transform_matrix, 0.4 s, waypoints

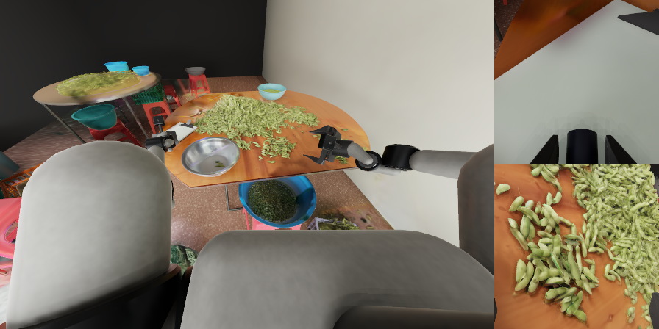R 496 -186 136, 67 66 -35, 62 -22 75, 89. L 694 478 32, 86 28 -43, 30 -95 -1, 26. Base. Camera 63 60 468, 70 0 -72, 0 -100 0
right matrix: -0.419 0.618 0.665 0.496 0.720 -0.221 0.658 -0.186 0.553 0.755 -0.352 0.136; gripper: 0.089
left matrix: 0.407 0.303 0.862 0.694 0.124 -0.953 0.277 0.478 0.905 -0.006 -0.425 0.032; gripper: 0.026
base: 0.000 0.000 0.000

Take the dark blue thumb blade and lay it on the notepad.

right matrix: -0.415 0.615 0.671 0.496 0.722 -0.226 0.654 -0.186 0.554 0.756 -0.350 0.136; gripper: 0.090
left matrix: 0.413 0.304 0.859 0.695 0.126 -0.953 0.276 0.476 0.902 -0.006 -0.432 0.032; gripper: 0.025
base: 0.000 0.000 -0.001
